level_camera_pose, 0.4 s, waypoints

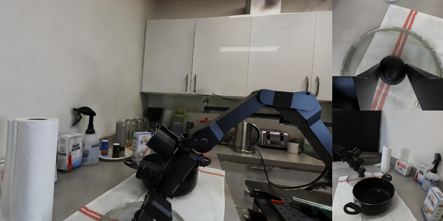R -40 277 404, -55 83 0, 0 1 100, 42. Camera 337, 0 2 100, 100 -7 0
R490569351445583500500501600042

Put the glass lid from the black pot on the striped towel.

R490570351446584500501501600069
